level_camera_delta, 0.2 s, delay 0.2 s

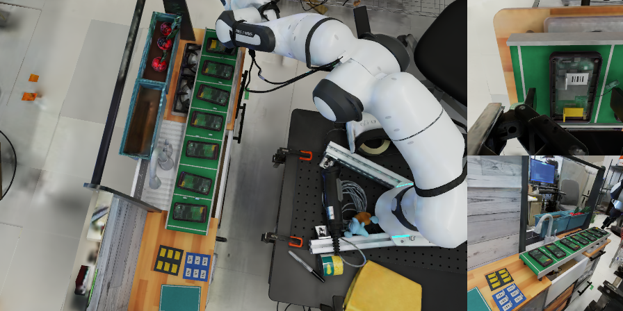R -21 1187 724, -25 97 5, -17 1 -99, 79. Camera 1291, 0 97 25, 100 0 0

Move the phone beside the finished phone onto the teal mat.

R495449480499499499501
